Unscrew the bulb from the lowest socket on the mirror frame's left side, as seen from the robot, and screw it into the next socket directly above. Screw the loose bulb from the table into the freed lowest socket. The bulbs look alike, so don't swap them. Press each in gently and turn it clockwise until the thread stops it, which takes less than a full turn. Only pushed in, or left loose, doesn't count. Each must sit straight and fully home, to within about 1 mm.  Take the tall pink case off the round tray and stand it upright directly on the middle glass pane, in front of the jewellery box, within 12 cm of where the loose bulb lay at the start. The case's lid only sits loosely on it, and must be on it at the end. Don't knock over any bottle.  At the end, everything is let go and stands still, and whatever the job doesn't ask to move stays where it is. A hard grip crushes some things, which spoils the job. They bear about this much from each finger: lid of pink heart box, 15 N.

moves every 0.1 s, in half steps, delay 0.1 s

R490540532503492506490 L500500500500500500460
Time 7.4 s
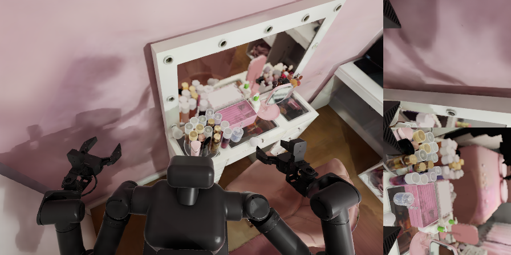C559 R582708354477554581597502526108e611711237 L412713363527527593596501472108e403744240

R478582561503484510490 L500500500500500500460
R461602572502476516482 L500500500500500500460
R459600572504476516486 L500500500500500500460
R454594566502480518483 L500500500500500500460e494514517
R447590559500482518489 L500500500500500500460e492516519
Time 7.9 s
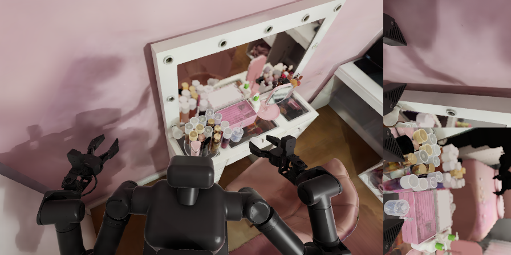C559 R577731371460548578591509541087e613725245 L412714363527528592596500472049e403744240

R438582548497488521487 L498496500502500500460
R428574538495494523492 L498500500500500500473
R417560525491500523491 L500500500500500500486
R407550516487504524495 L502502500500500500495
R389536502485508526500 Le492514519
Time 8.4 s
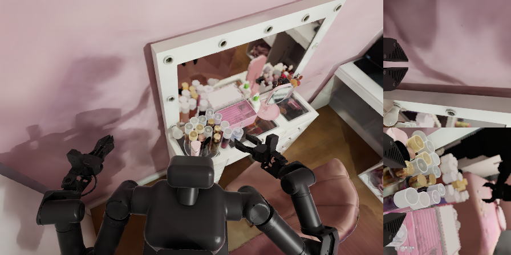C559 R560748381450543575587528541072e614733253 L412713363527527593596501472008e402746242

R380528491484512528500 Le491514521
R368520481482512529500 L500496500
R364516477480514529500
R360514476478514531500
R357512474478514531500e443602570
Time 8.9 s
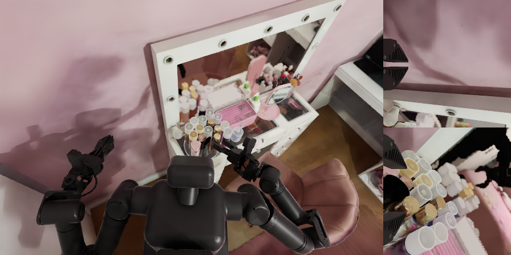C559 R530754378453544576582555519072e609743263 L412713363527527593596501472007e402748245

R358510476480514531500e392630556 Le492508515
R354502479482514535500 Le492508515
R367508489486516530500
R381516497487516528500
R403526513493518523500
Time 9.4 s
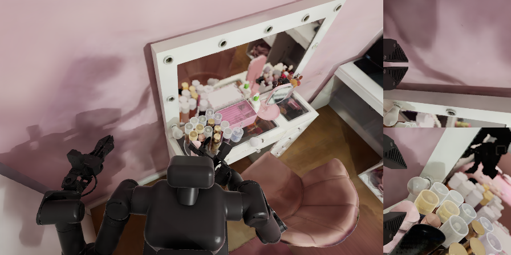C559 R500758376455544578568574497072e583766271 L412713363527527593596501472007e401749246

R423536526496520517500
R443548540499520510500
R458554552505522505500e446510515
R470558560508524503500e457510530
R470556564510522501500
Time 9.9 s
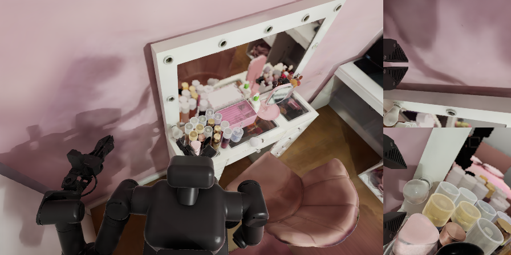C559 R488769389470537588559580487072e561772270 L412713363527527593596501472007e401749246

R481534537504512499500
R489512509
hold
hold
hold
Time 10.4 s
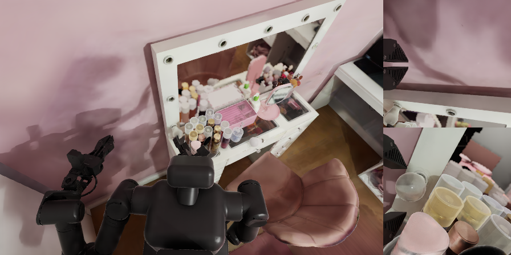C559 R486773393474536590559580485072e555773274 L412713363527527593596501472007e401749246

R494500519
R489498536
R490502546e502506560
R492510547e511506565
R491512539
R492508529
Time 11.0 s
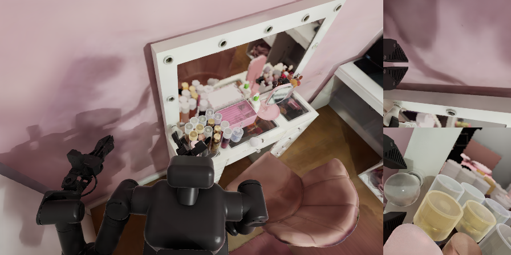C559 R483775403474536590559579485072e554774283 L412713363527527593596501472007e401749246

R496504517502500500492e510500529
R501500508502502500492e513500523
R498500500500500500484
R498500500500498500484
R500500502500500500484
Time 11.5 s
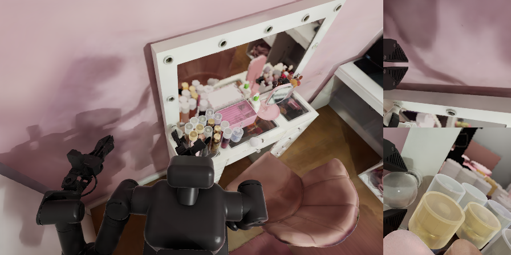C559 R482775405475535590558580485060e555774287 L412713363527527593596501472007e401749246

R500500502500500500484
R500500502500500500492
R502500502500500500492
R502500502500500500492
hold
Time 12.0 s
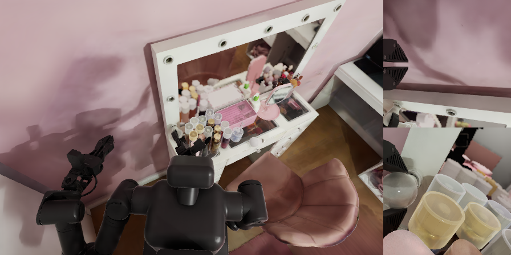C559 R482775405474535590559580485060e556774288 L412713363527527593596501472007e401749246

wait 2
R502500502510500481490
R502498502521500459490
R500500500524500451490
R502500500524500451490e529494551
R502500500524500451490e532492556
R502500502524498449490
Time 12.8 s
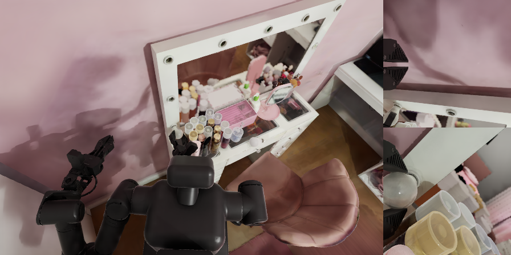C559 R483775405487524596586551499060e559773295 L412713363527527593596501472007e401749246

R502500502524500451490
R502500500524500451490
R504500499524500451490
R504498501524500451490
R504498501524502451490
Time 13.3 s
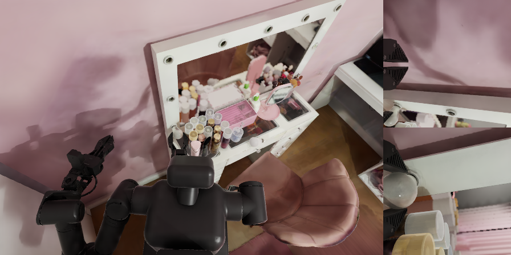C559 R483775405493507600600508506060e563771303 L412713363527527593596501472007e401749246

R504498499526502450490
R506498499526500450490e519488536
R506496499524500452490e519486536
R506496499524502451490
R506494499526502450490
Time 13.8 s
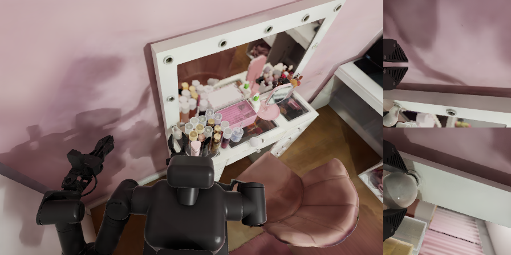C559 R483774404492488599593463503060e566769310 L412713363527527593596501472007e401749246

R506494499526500450490
R506494499526500452490
R506494501526502452490
R504492503526502452490
R504492503516500472490
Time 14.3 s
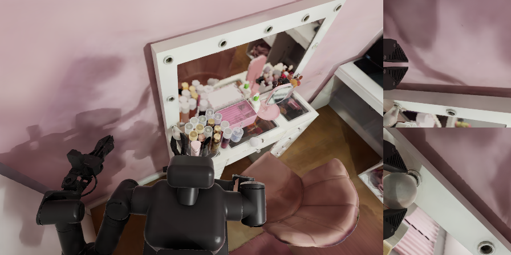C559 R482775403483472595567427491060e569766316 L412713363527527593596501472007e401749246

R506492503507500491490
R506492503
R506492503
R506492503
R506492503
R504492503
R504492503
R504492503
R504492503
R504492503
R504492503
R504492503
R511492489
R517492476
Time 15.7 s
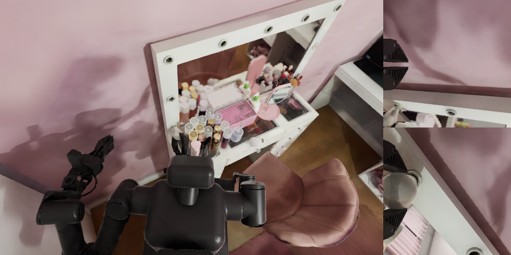C559 R483775402481472594564424490060e571765317 L412713363527527593596501472007e401749246

R518486467504502497490
R512484468503500494490
R498464470509498477490
R491436477517498459490
R488420483522496453490
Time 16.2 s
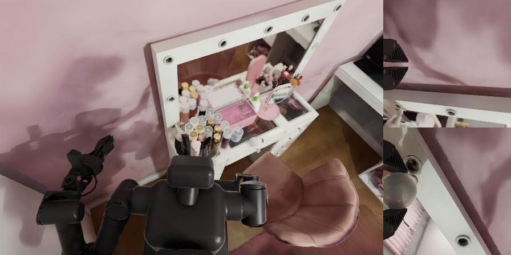C559 R487764397478465591550416480060e576762320 L412713363527527593596501472007e401749246

R488422485524496449490
R491432489523498447490
R489436491523496447490
R491444493525496444490
R493446495527496442490e506394590
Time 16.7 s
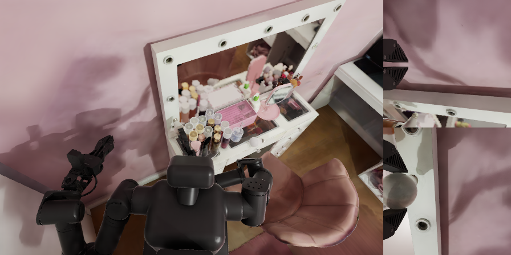C559 R486745396460460582507409459060e582746336 L412713363527527593596501472007e401749246

R492450497527496442490e515402567
R492452497525496442490
R500458500526500438490
R504452501530500434490e533366538
R504446503533500431490e557358517
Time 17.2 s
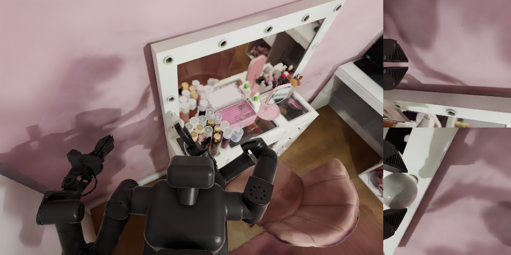C559 R484731395440467573468426440060e588721348 L412713363527527593596501472007e401749246

R509444509534502433490e571360491
R509446511529504444490
R507448507524502451490
R503454506521502457490
R505456509519504461490e533406457
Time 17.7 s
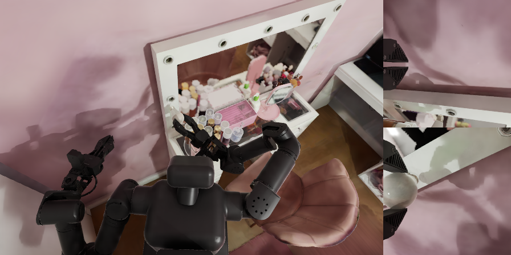C559 R484717396427482566441467426060e599690346 L412713363527527593596501472007e401749246

R503462508517502463490e530416454
R503456510516502466490
R503474506509502479490
R504492503503502494490
R504512503
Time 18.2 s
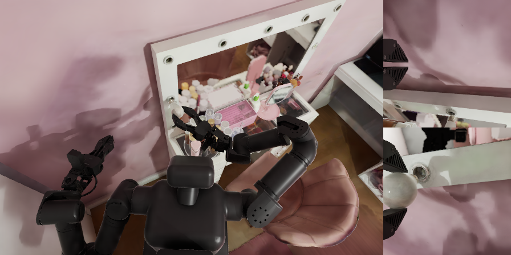C559 R484708396425491565436489424060e603673338 L412713363527527593596501472007e401749246

R504514503
R504514503
R504514503
R504510503
R502506502
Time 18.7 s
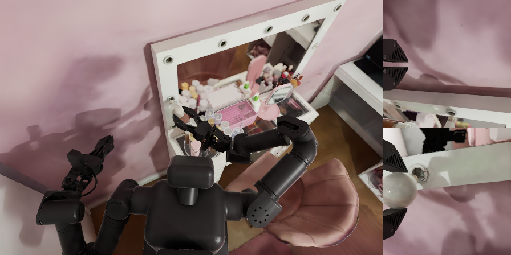C559 R485709397425492566435489425060e603673338 L412713363527527593596501472007e401749246

R502504502
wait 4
R499502510498502498505
R499504520496504499500
R491498521
R484494520
